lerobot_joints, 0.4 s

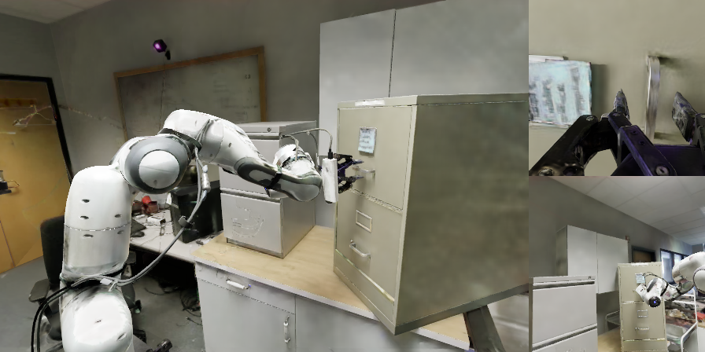R joints -17 12 -6 -98 -144 151 57, 732 -350 536, 76 -64 7, 5 -5 -100, 51. Camera -180 -548 744, 81 53 -24, 54 -84 -4
{"j1.pos": -17.2, "j2.pos": 11.8, "j3.pos": -6.5, "j4.pos": -98.3, "j5.pos": -143.7, "j6.pos": 150.7, "j7.pos": 57.2, "grip.pos": 58}

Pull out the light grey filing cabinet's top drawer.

{"j1.pos": -16.3, "j2.pos": 12.0, "j3.pos": -7.2, "j4.pos": -98.6, "j5.pos": -144.6, "j6.pos": 149.8, "j7.pos": 58.3, "grip.pos": 57}
